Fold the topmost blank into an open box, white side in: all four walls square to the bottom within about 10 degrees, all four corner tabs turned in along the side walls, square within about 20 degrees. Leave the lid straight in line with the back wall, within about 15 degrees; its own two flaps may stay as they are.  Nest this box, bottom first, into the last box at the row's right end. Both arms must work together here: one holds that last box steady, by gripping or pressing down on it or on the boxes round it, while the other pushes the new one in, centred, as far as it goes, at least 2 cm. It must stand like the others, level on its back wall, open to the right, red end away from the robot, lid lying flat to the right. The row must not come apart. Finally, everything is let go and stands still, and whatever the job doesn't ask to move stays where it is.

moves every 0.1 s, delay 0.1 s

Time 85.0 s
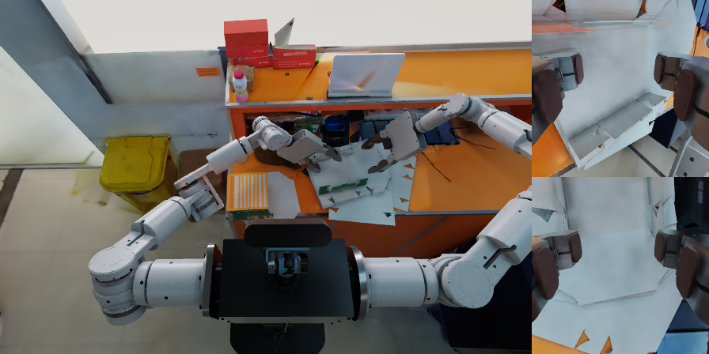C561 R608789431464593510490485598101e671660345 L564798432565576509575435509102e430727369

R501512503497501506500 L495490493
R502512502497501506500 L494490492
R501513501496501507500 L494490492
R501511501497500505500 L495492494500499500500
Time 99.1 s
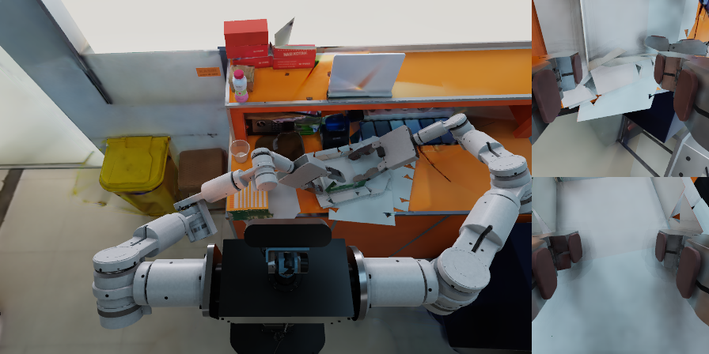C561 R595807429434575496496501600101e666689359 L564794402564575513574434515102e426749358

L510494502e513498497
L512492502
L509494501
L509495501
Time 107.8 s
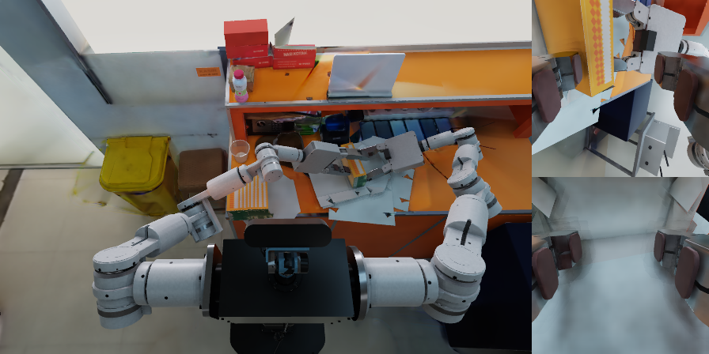C561 R596806429417556496495500600101e654717365 L588776417585550517549413509102e428749357

hold
hold
hold
hold
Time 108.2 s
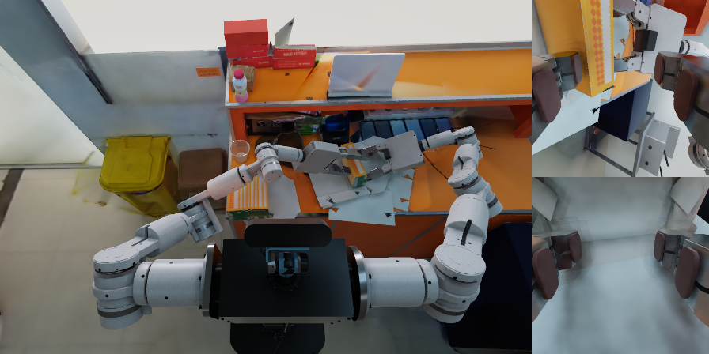C561 R595806429417556495495501600101e656713364 L588776417585550517549413509102e428749357

R503501501501503499500
R506502501501507498500
R507498500501506498500
R503499499
R501502501
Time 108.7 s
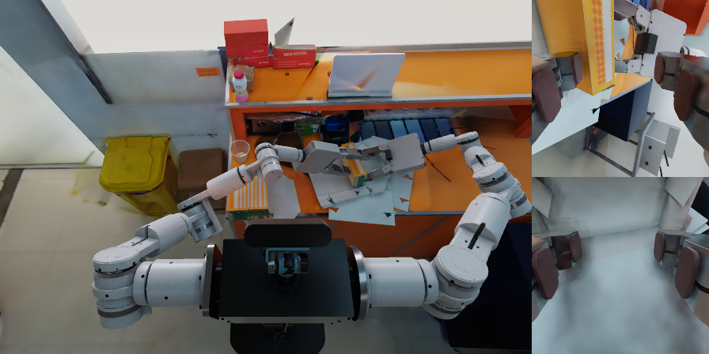C561 R597807430418558502503500600101e664702360 L588776417585550517549413509102e428749357

R500503500
R500503500
R500503500
R500503500
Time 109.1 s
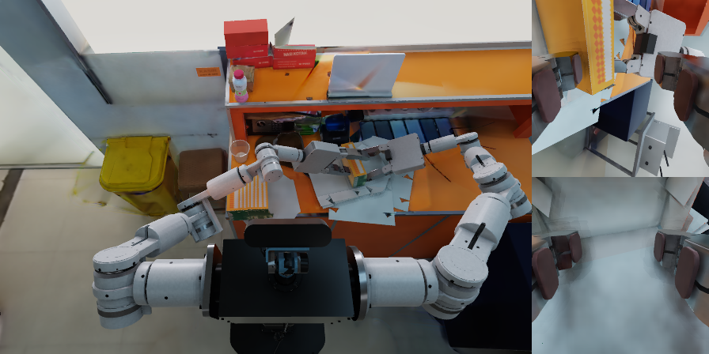C561 R597807430418557502503500600101e664702360 L588776417585550517549413509102e428749357

R500502500 L501499500
L503499501
L503499501500500499500
L503499500
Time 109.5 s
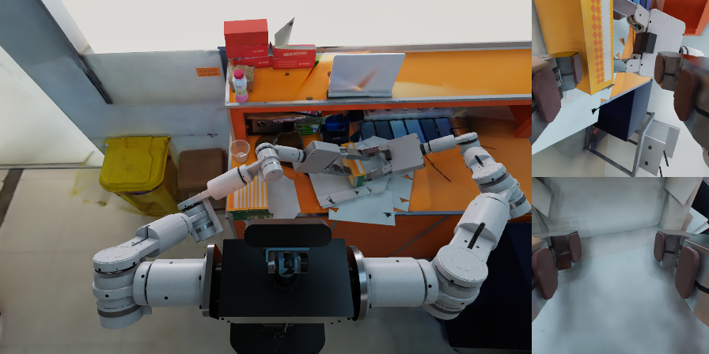C561 R597807431418557503503500600101e664703361 L589775417585550517549413509102e429749357

L502500500
L502500501
L502499501500500499500
hold
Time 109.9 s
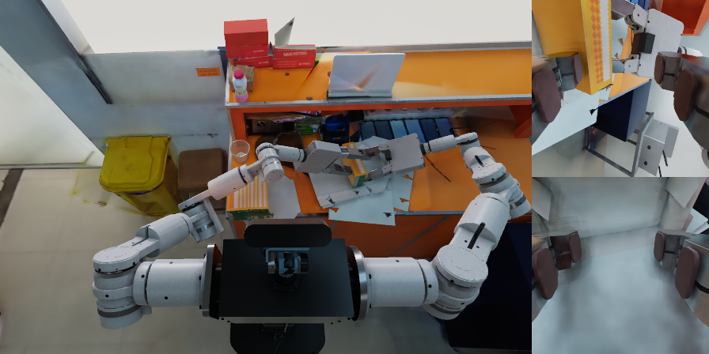C561 R597807431418557503503500600101e664703361 L590775418586549517548413509102e429749357

L502499500
L503500500
L502500500501500499500
L502499500
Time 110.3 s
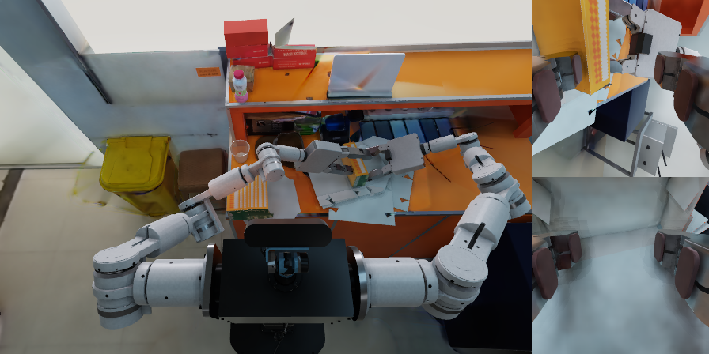C561 R597807431418557503503500600101e664703361 L591774418586547517547412509102e430749357

L502500500
L503499500500500499500
hold
Le497498503
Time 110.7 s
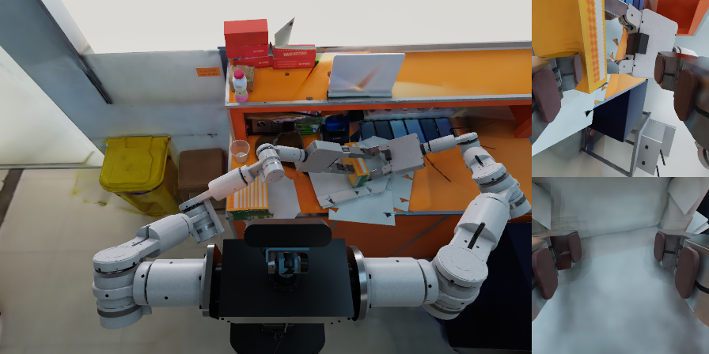C561 R597807431418557503503500600101e664703361 L592774418587546518546411508102e430749357

Le497497503
hold
hold
hold
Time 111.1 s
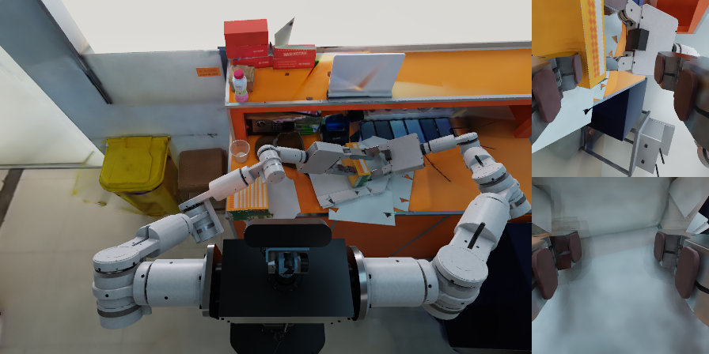C561 R597807431418557503503500600101e664703361 L593774417587546517545411508102e429749357

hold
R501500499 L494499500
R501499499 L488499500
R501498500 L486499500
R500497500 L486499500
R500497500 L486498500
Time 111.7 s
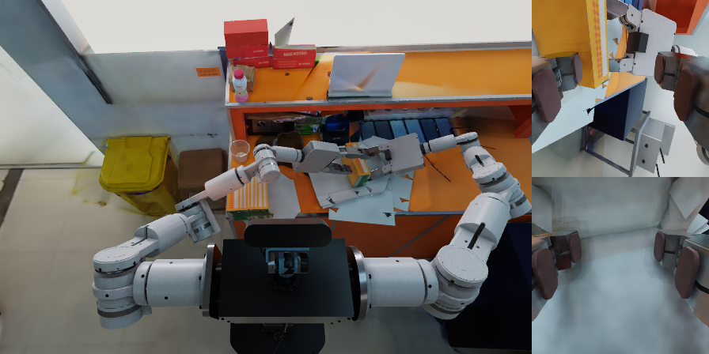C561 R597807430418558502502500600101e664702360 L587772418587546518545411508102e425750357

R501497500 L486498500
R501498500 L487499499
R503498500 L488499497499500502500
R505497500 L488499495499501503500
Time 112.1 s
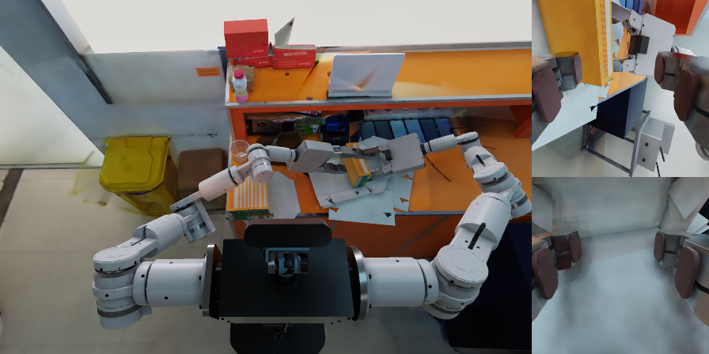C561 R597806430418558502502500600101e664702360 L582773416586547517547412509102e421751358

R506497501 L488497495499501503500e497497502
R506497501 L488496495499501503500e499497502
R506497501 L488497494499501503500
R506497500 L488497494499501504500
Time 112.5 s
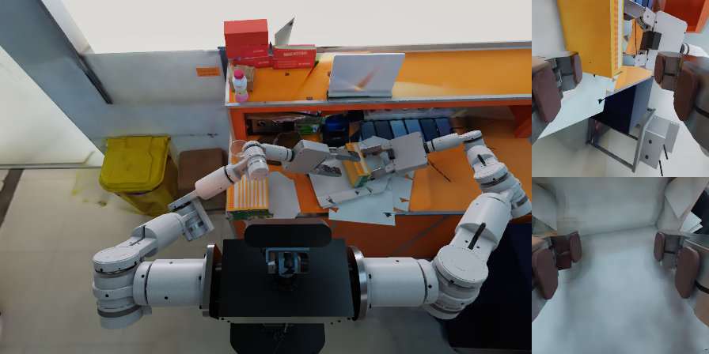C561 R600805430419558502502499600101e664702360 L577772414585551515550414510102e419750359

R506497500 L488497495498501504500
R505498500 L490497496499501503500
R506498500 L489497496499501503500
R507498499500502500500 L488498495499501503500
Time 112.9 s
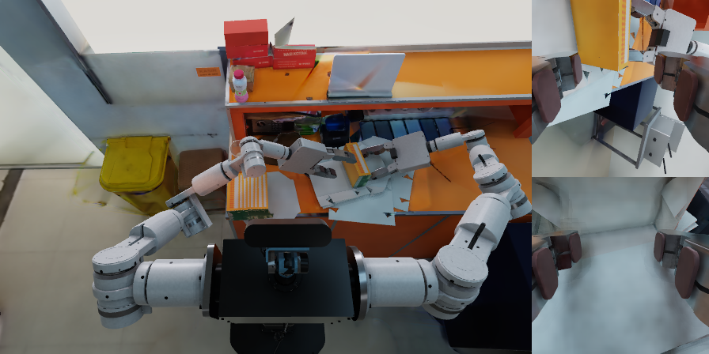C561 R602803430419558502502499600101e665702360 L572772411581557512556418511102e417747361

R507499499 L488497495499501503500
R506498498499502501500e505499496 L488497494499501504500
R507498500 L488496495499501504500
R508498499500502501500 L488497495499501503500
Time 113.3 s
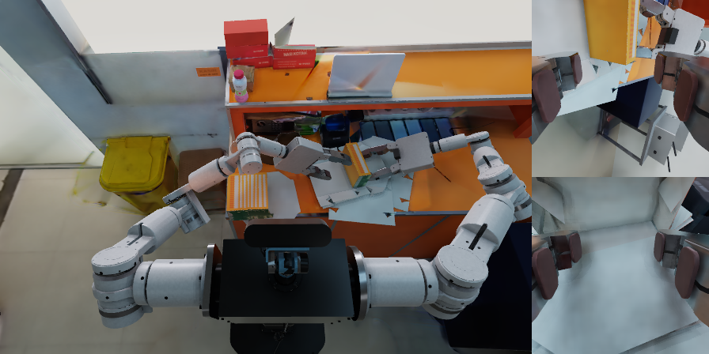C561 R605803430418558504505500600101e667701358 L566771409578561510560421512102e416744364

R507499499501503501500 L488497495499501503500e500495503
R506498499 L490498495499501503500
R506497499500502500500 L491497495499501503500
R507498499 L488498495499501504500
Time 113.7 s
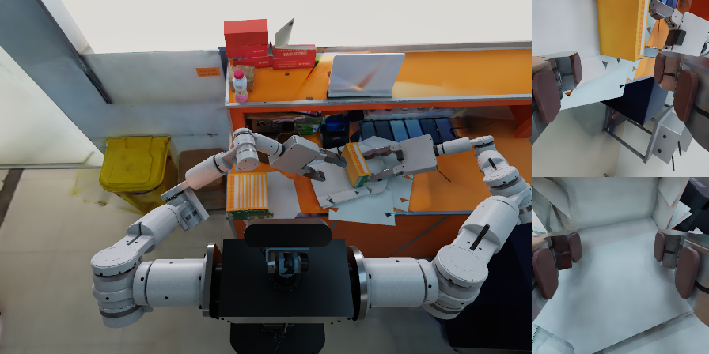C561 R608802429418557507508500600101e670700356 L561771407575565507564425512102e415741365

R508498499500502501500 L488497495499501504500
R507499499 L488497495498501503500
R507499499500502501500 L488497495498501503500
R507498499500503501500 L487497495499501504500
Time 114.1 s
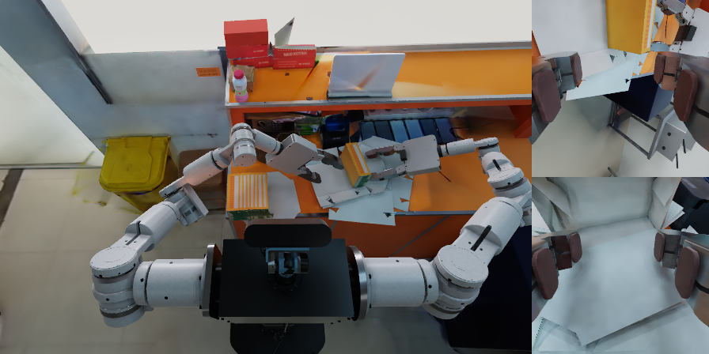C561 R611802429418556509511500599101e672699354 L557769404572569505568428513102e414738367

R507498499 L488497495499501504500
R507498499500502500500 L490498496499501503500
R503499500499502501500 L490498496499501503500
R501497500497503502500 L488498495499501503500
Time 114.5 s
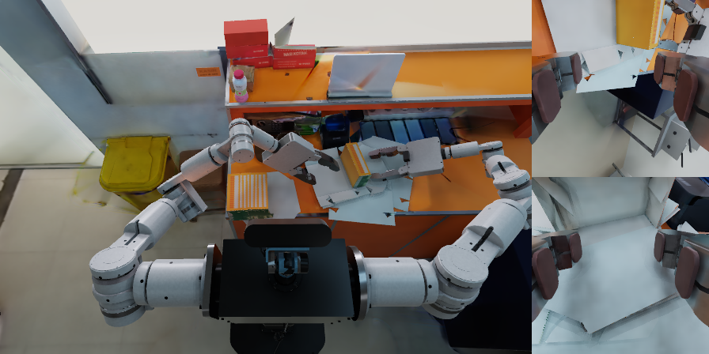C561 R614801429418555512515500599101e674698352 L551768402568573502572432513102e413733369

R501497499496503502500 L488497495499501503500
R501497499496503502500 L487498495499501504500
R501498500496503501500 L488497495499501504500
R500498499497502502500 L488497495499501504500
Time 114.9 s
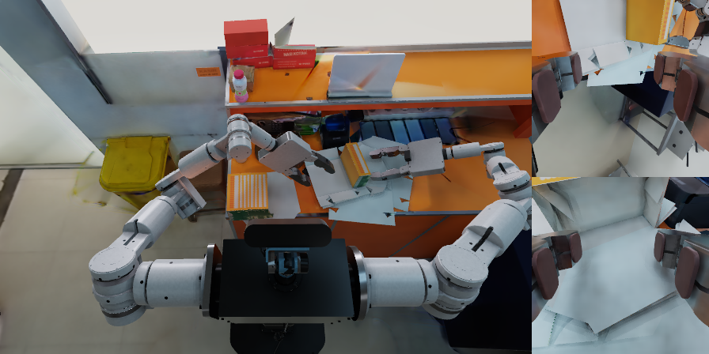C561 R614800429417554512519507598101e674699352 L546767399564577499576437513102e412730371

R500497499497502502500 L487498495499501503500
R500498500497503501500 L490498496499501503500
R500497500497503501500 L489499497499501503500
R501497499496502502500 L488498497499501503500
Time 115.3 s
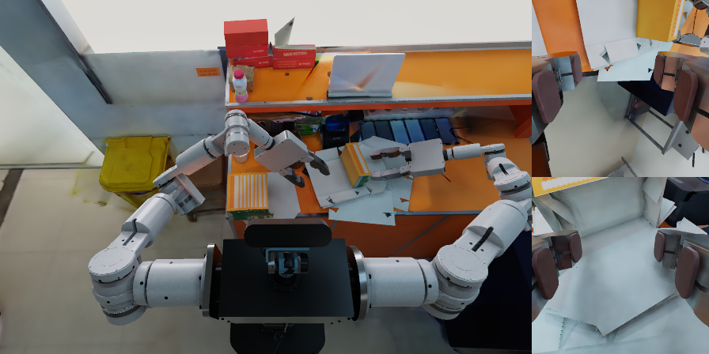C561 R613799428416552513522512597101e675699352 L541767398560580497579441513102e412726372

R501497499496502502500 L487499497499501504500
R502499500497503501500 L487499497499501504500
R500498499497503502500 L487499497498501503500
R500497499496503502500 L487499497498501503500
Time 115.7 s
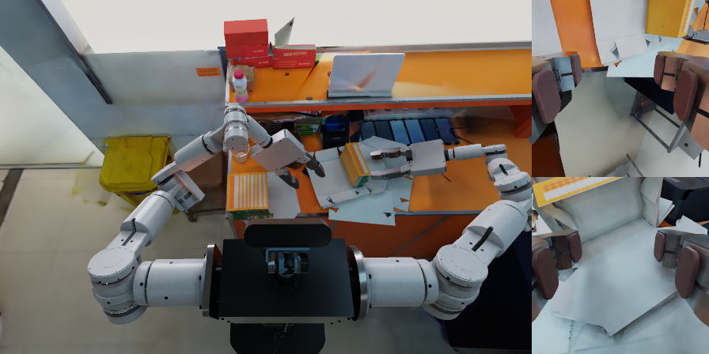C561 R614797428415551513525518595101e675699351 L535767396556583494583445513102e412722373

R500497500496503502500 L487499497499501504500
R500497500497502501500 L489499498500501503500
R500498499497502501500 L489499498499501503500e504498500
R500497500497503502500 L487500498498501504500e505497500
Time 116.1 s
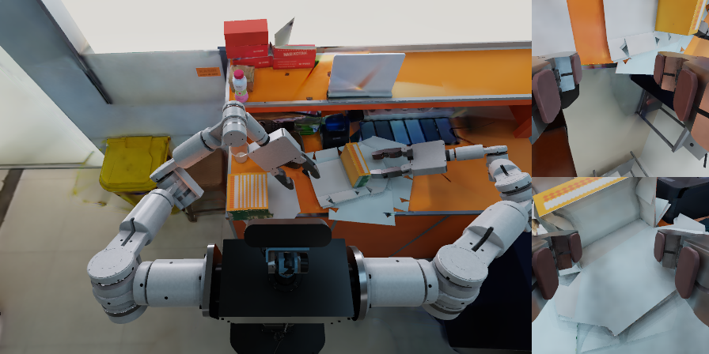C561 R614796428414549514528524593101e676699351 L529767395551586492586450513102e411720374

R501497499497503502500 L488499498499501503500
R501497499496503502500 L487499499499501503500
R500497500496503502500 L486501499498501504500
R500497500497502502500 L486500499499501504500
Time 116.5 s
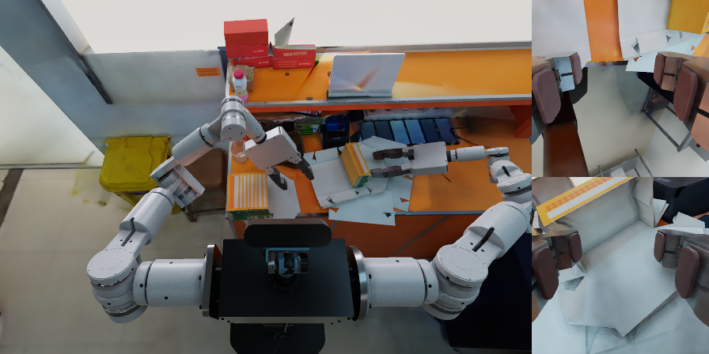C561 R614795428413548515532529590101e676699350 L523767394546588489589455513102e412717375

R501497499497502502500 L487500499499501504500
R501499499497502501500 L489500499499501503500
R500498499497503501500 L489500499499501503500
R500497500496503502500 L487500498499501503500
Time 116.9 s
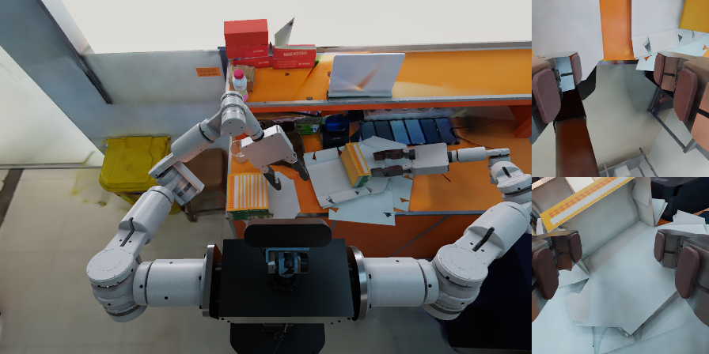C561 R614794427413546516534535587101e677699349 L518767393541590487591460512102e412715375

R501496500496503502500 L486500498499501503500e504499500
R501497500497503501500 L487500499499501504500e506499500
R500497499497503502500 L488500499498501504500
R501497499496503502500 L487501498498501503500
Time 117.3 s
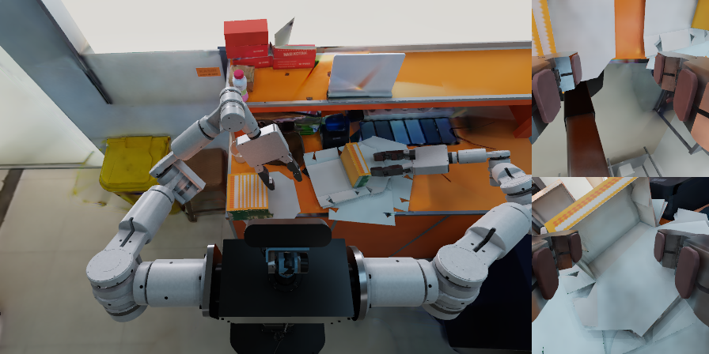C561 R614792427412545517537540584101e678698348 L512767393536592485593466512102e413713376

R501497499496502502500 L486500498499501503500
R500497499497502501500 L488500499499501503500
R500498500497502501500 L489500499499501503500
R500496500497503502500 L488500499499501504500
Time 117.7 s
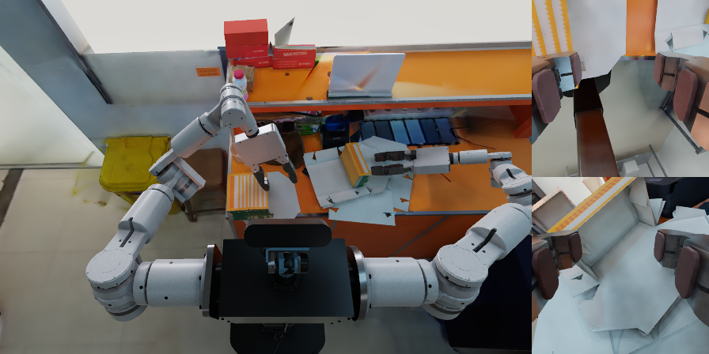C561 R615791427412544518539546580101e679697347 L507767392531593482595470511102e413711376

R501498500497503502500 L487500499499501504500e506499499
R500497499496503502500 L487500498499501503500e506501499
R500498499496503502500 L488501497498501503500
R501497499496502502500 L487501499498501504500
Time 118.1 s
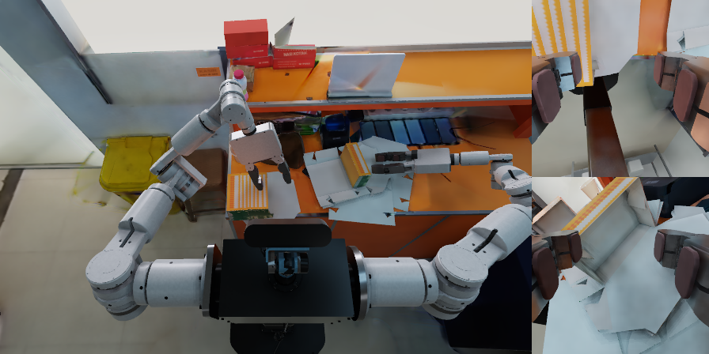C561 R614790427411542519541551576101e680697346 L501768392526595480596476510102e414709376

R501497499496502501500 L486500499499501504500
R500497500498502501500 L489500499499501503500
R499497500497502502500 L489500499499501503500
R501498500496503502500 L487500498499501503500
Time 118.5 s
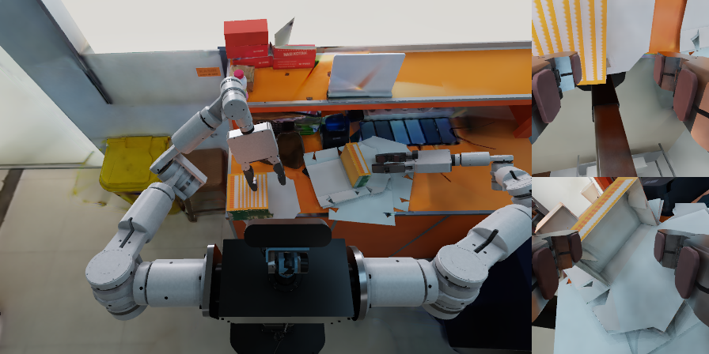C561 R615789427411541520542556571101e680696346 L495768391521595478598481509102e415707376

R501498499497503501500 L486500498499501503500e505501499
R501497499497503502500 L486501498499501504500e507500499
R500496500496503502500 L488500498498501504500
R500498499496503502500 L487500499498501504500
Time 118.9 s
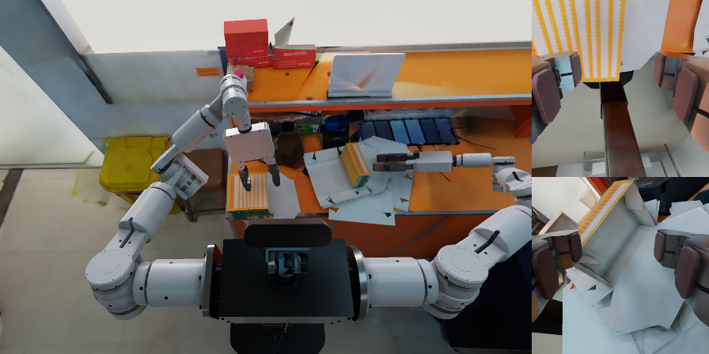C561 R615788426411540522543561566101e681695344 L489768390515596475599486508102e416706376

R500497499497503502500 L487500499499501503500
R501497499497502501500 L489500499499501503500
R500497499497501502500 L488501499499501503500
R499498500497501502500 L488500498499501503500
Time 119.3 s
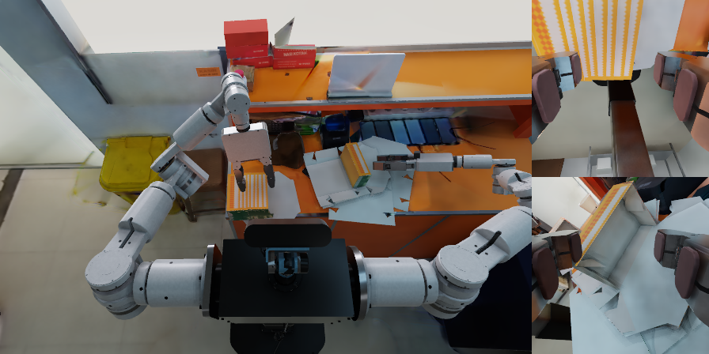C561 R615786426411539523544565562101e682694343 L484768389510596473599491507102e417705376

R499499500496502502500 L487500498499501504500e505501499
R499498500496502503500 L486501499499501504500e506501499
R498498499496501503500 L487501498498502503500
R499499500496501502500 L488500498498501503500
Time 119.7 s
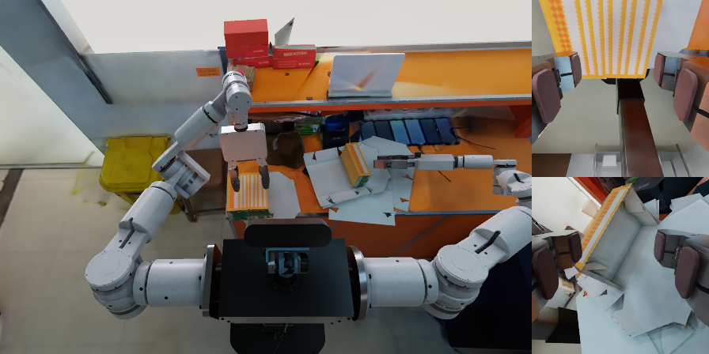C561 R615786426410537523543571556101e682695344 L478768388504596471600497504102e418704376

R499498500497501502500 L488500498499501503500
R499498500497501502500 L489500499499501503500
L494501500
R498497499494503504500
